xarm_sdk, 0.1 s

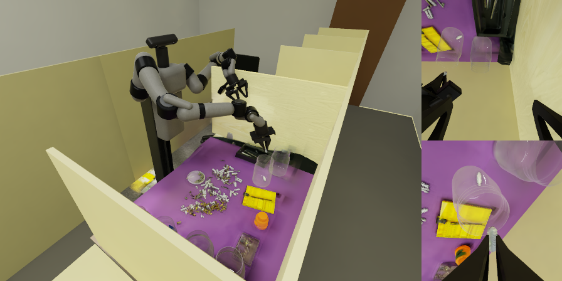R 575 7 205, 30 8 -95, 77 56 29, 7. L 360 172 343, 57 3 -82, -2 100 3, 89. Camera 785 -761 769, -46 69 -56, 83 56 0
right.set_servo_cartesian([574.7, 7.1, 204.9, 162.9, 5.9, 124.0])
right.set_gripper_position(66)
left.set_servo_cartesian([359.6, 172.5, 343.0, 178.2, 34.9, 179.8])
left.set_gripper_position(838)

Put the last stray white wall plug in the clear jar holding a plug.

right.set_servo_cartesian([575.5, 5.7, 188.1, 163.6, 5.8, 123.6])
right.set_gripper_position(0)
